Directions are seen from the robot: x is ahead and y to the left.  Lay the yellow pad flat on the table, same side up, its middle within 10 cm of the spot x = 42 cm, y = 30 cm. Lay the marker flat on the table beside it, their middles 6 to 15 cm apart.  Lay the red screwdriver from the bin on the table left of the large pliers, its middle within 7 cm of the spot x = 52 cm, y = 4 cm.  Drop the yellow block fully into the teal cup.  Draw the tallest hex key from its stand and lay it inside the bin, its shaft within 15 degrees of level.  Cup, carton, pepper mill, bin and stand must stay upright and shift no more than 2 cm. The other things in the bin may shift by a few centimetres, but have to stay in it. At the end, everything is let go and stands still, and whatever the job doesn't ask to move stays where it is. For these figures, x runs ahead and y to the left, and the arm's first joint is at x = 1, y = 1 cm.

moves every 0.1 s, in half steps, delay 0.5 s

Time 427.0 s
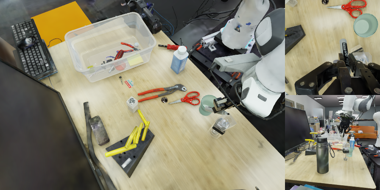C562 R565646311475597507592521533016e613522404

R544584439557450535490
R552590455557452535490
R557594466554454533490
R554594463550458534490
R549594456546462534490
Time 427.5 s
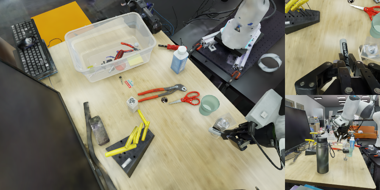C562 R571655292450583523569523568016e616534379

R528594458531474525490
R512594460519484516490
R494582470510494508490
R482568480505500505490
R480548489
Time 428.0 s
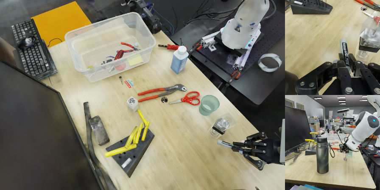C562 R585672287427563527540508591016e626551361

R482536494505502503490
R484522496
R486512493
R486506493
R486502493
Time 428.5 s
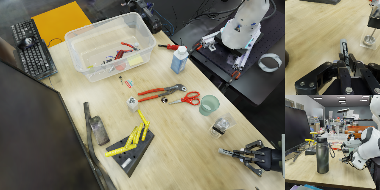C562 R590688283420555525531501595016e632567353

R486500493502502501518
R486500495502502501518
R486500495502502501518
R491502498502500501509
R496502499
